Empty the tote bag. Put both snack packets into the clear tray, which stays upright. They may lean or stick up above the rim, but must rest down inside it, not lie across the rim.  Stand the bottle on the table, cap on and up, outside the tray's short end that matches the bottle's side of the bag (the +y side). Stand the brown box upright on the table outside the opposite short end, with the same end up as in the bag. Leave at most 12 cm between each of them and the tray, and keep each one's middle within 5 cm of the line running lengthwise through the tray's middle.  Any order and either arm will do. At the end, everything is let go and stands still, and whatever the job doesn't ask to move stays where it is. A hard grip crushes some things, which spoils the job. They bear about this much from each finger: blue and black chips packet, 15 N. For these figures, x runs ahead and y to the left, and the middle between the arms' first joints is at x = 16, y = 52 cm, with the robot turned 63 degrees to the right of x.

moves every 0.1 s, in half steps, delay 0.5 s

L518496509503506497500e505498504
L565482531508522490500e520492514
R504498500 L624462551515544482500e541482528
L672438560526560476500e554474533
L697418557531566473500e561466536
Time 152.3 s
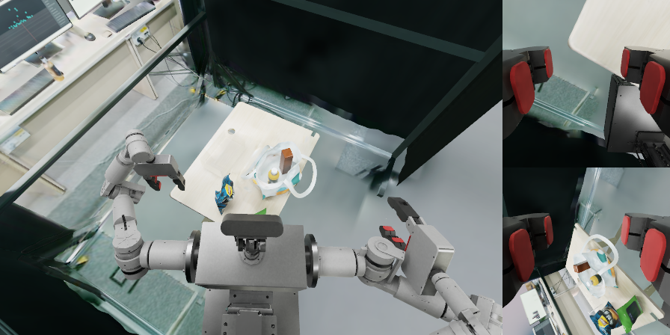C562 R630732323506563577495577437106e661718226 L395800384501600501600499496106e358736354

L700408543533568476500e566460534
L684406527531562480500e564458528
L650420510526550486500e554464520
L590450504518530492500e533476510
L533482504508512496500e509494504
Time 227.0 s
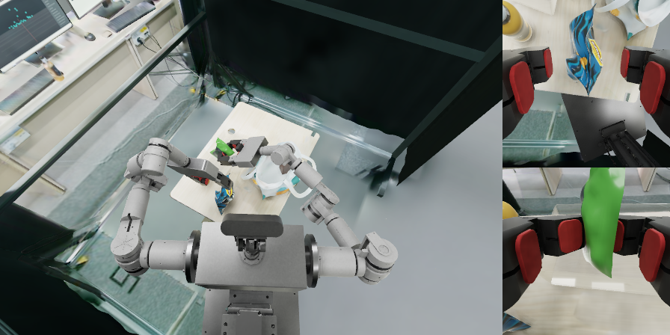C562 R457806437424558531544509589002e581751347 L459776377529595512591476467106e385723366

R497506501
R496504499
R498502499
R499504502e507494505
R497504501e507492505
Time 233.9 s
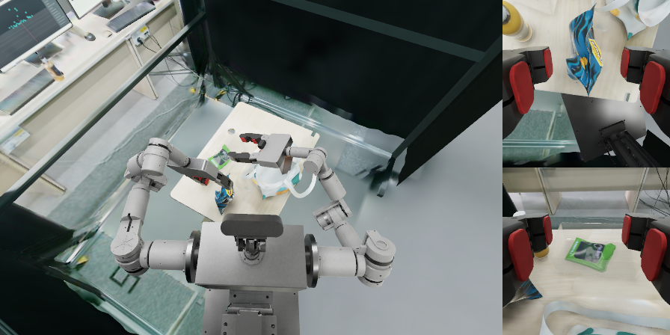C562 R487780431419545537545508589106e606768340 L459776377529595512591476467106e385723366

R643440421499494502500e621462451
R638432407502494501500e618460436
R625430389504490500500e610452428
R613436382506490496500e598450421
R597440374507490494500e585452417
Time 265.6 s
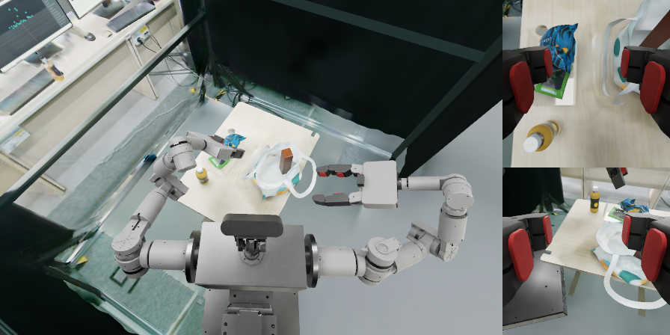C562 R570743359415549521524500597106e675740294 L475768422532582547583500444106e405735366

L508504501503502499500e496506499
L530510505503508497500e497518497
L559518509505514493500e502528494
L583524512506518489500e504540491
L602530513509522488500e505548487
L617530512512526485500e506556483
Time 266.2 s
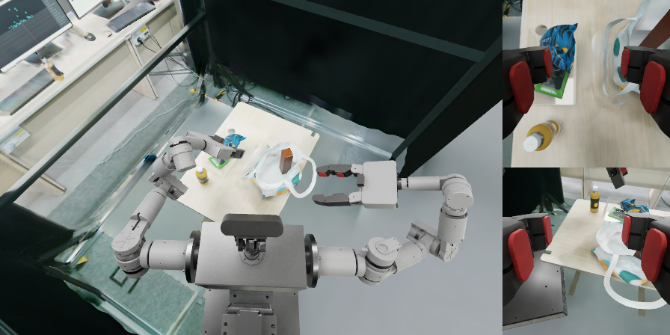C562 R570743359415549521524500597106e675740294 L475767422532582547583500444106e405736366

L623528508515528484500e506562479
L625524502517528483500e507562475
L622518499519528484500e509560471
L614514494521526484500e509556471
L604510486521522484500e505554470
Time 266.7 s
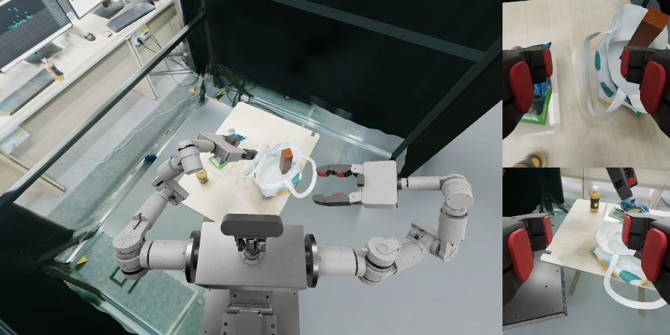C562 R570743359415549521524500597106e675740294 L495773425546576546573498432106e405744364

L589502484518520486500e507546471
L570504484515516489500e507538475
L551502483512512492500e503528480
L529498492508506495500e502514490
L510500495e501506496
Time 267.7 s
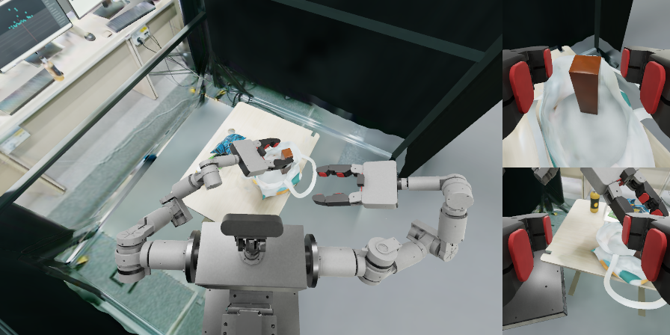C562 R570743359415549521524500597106e675740294 L541778421577549542544508411106e408768351

L510522502500500500495
L510526502499500502496
L511520500499500502491
L510520502
L509524504500500500507
L511526504
L511526506
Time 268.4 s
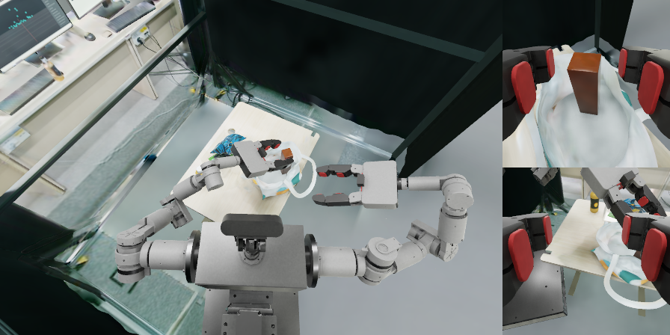C562 R570743359415549521524500597106e675740294 L542781421576549542544508411099e408770350

L511524506500500500508
L509524504
L509524505
L509524505500500500510
L509522505
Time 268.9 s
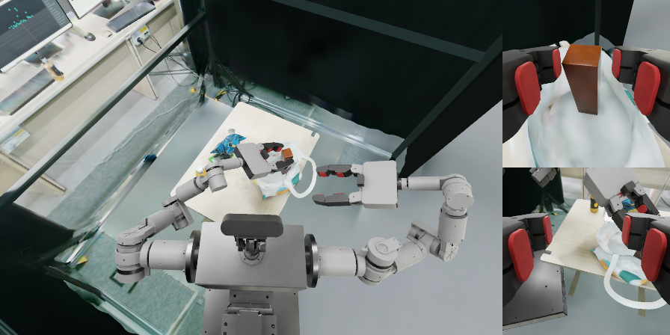C562 R570743359415549521524500597106e675740294 L545788422576550542544508411091e410771349

L506510502500500500489
L500502500500500500489
L500500500500500500489
L500500500500500500489
L500500500500500500489
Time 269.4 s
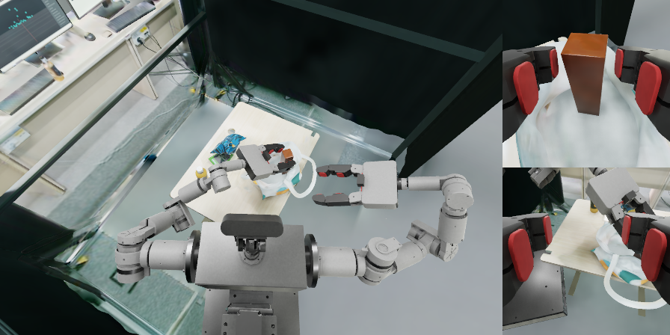C562 R570743359415549521524500597106e675740294 L547795424576550542544508411086e411773347

L500500500500500500489
L500500500500500500489
L500500500500500500489
L500500500500500500489
L500500500500500500489
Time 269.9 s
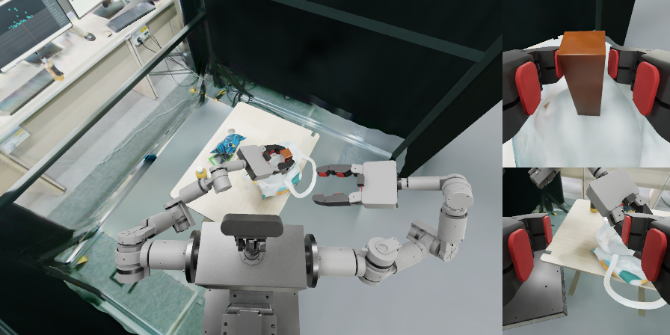C562 R570743359415549521524500597106e675740294 L547795424576550542544508411052e411773347

L500500500500500500492
L500500500500500500493
L500500500500500500495
L500500500500500500495
L500488500500500500505
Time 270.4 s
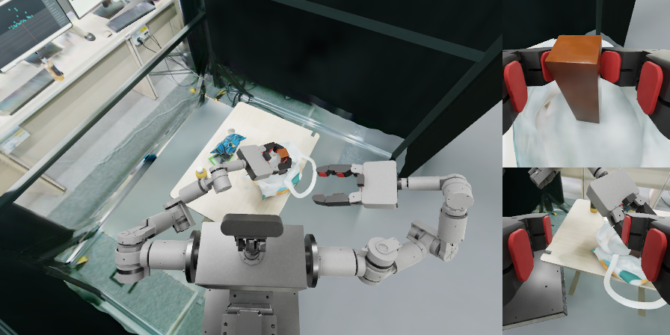C562 R570743359415549521524500597106e675740294 L547795425575550542545509411026e411773347

L500476500
L500474500
L502470501
L500484500
L498482499
L498476499
L499472502
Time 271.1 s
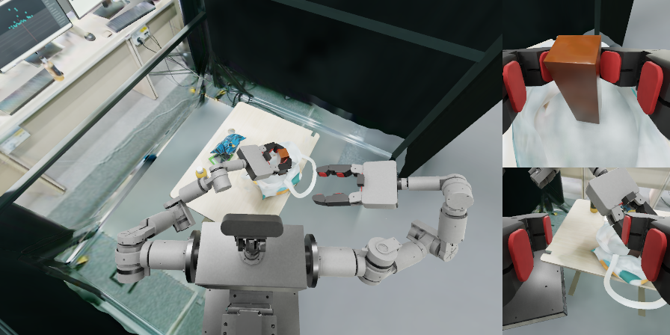C562 R570743359415549521524500597106e675740294 L547793423575551542544509410025e412772348

L500472500
L498472499
L500470500
L499472502
L499476502
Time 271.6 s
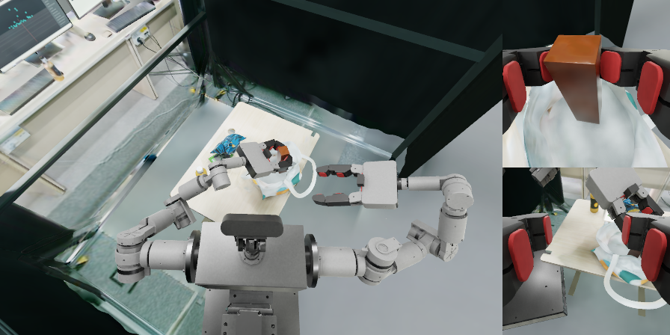C562 R570743359415549521524500597106e675740294 L547787424575551542544509411025e412769350

L494478500e488482515
L487476500e483482517
L487476501
L486478503
L486476503
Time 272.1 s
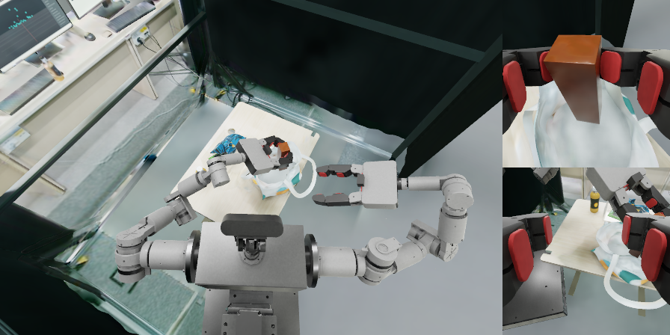C562 R570743359415549521524500597106e675740294 L547779424575551542544509411025e413765353

L487476501
L485476501
L487478501
L486480503
L484478503e480480514
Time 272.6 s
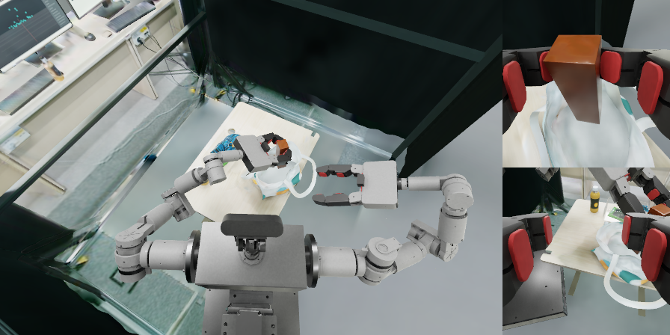C562 R570743359415549521524500597106e675740294 L544773424576550542544509410025e411761356

L484478503e478478513
L484478503
L482478502
L482476502
L484478503
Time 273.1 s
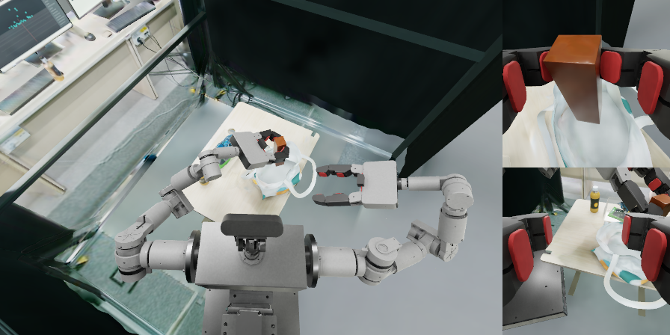C562 R570743359415549521524500597106e675740294 L540767425576550542544509410024e409758358

L484480503
L484480503
L484478503
L484476503
L484478503e479478509
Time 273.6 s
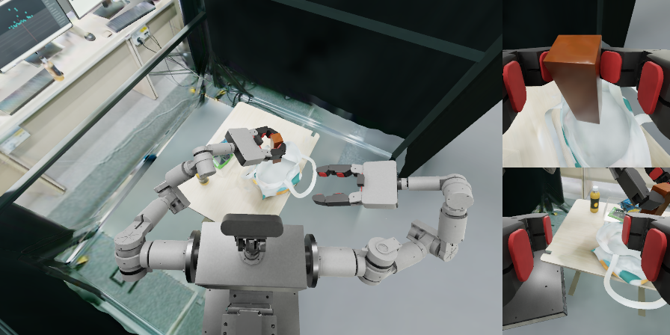C562 R570743359415549521524500597106e675740294 L535761425576550542544508411024e405753361

L482478502e480478507
L482478502
L485478501
L485478501
L484478503
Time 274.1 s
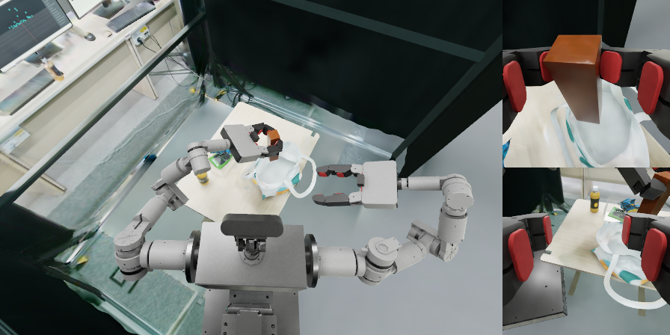C562 R570743359415549521524500597106e675740294 L531755426576550542544509410024e402749362

L483478504
L484478503
L482478502500500500505
L482478502e504496500
L484478503e508498501
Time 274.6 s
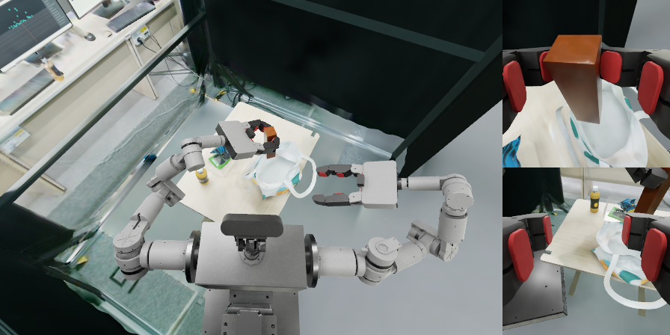C562 R570743359415549521524500597106e675740294 L527750426576550542544508411024e399745364

L487478500
L494488500
hold
hold
hold
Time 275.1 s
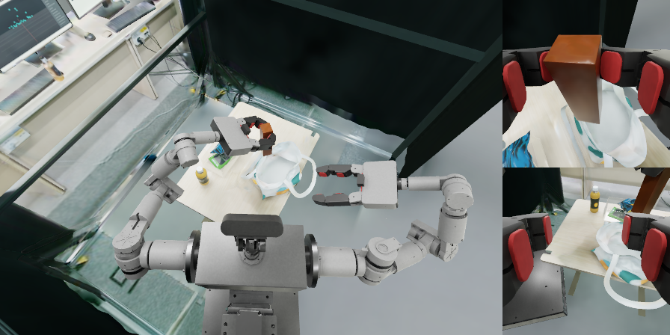C562 R570743359415549521524500597106e675740294 L522744427575551542544508411024e398742365

hold
L500504513499498497500e501504498
L497514548497492497500e501510498
L491528593498486495500e501514496
L479550631500478496500e500522494
L462574657499474497500e503528493
L444596667500472500500e504530491
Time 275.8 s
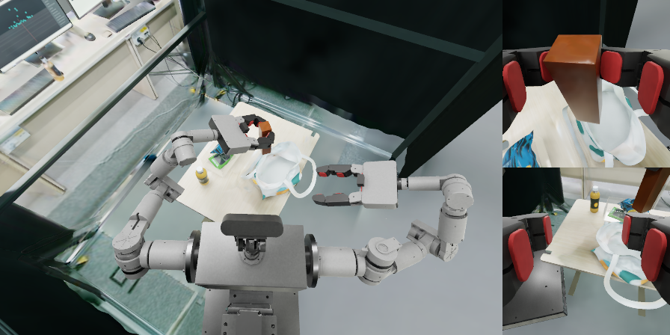C562 R570743359415549521524500597106e675740294 L522741428576550542544508411024e398741365

L427618661503472503500e502532488
L418624644506476507500e502532488
L411630623505480510500e504526489
L419620591504484512500e504522491
L436592561502488511500e503516493
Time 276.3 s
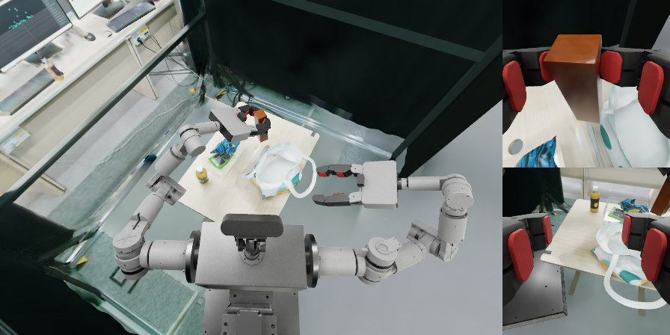C562 R570743359415549521524500597106e675740294 L513757463567548556562505421024e399746363

L462556533502492507500e503508497
L489518511e501504498
L499502504
hold
hold
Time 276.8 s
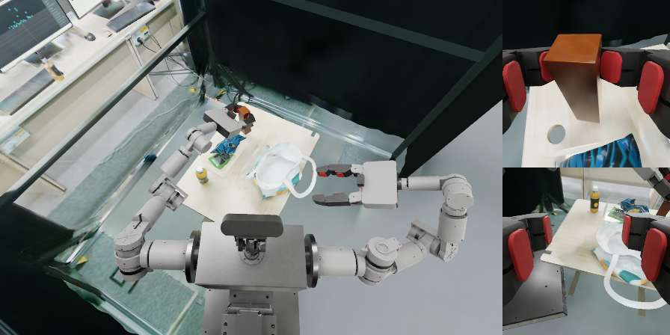C562 R570743359415549521524500597106e675740294 L492790492552552568574513434024e399753361

hold
hold
L500512500
L500524500
L500520500
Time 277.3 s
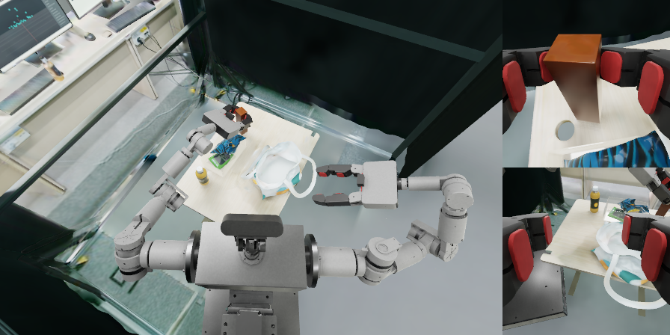C562 R570743359415549521524500597106e675740294 L490791494550551569575515435023e400754360

L501518498
L498518499
L498514499
L500510500500502500505
L500508500
L500508500
L500504500500500500540
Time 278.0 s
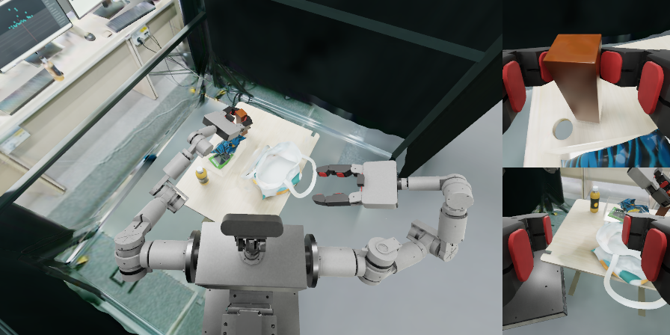C562 R570743359415549521524500597106e675740294 L490796494550551569575514435023e400756359

L500502500500500500540
L497502501502500501540
L500500500500500500540
L500500500500500500540
L500500500500500500522
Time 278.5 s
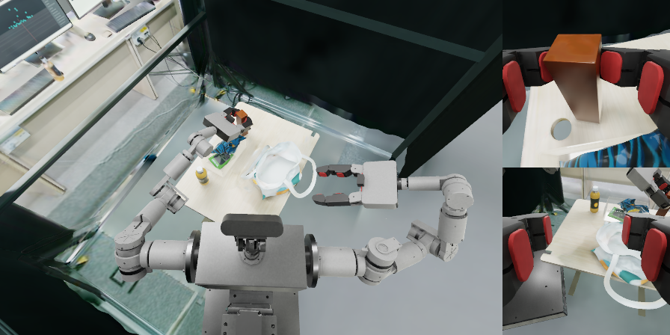C562 R570743359415549521524500597106e675740294 L491797494551551569574515435027e400756359

L500502500500500500505
hold
hold
hold
hold
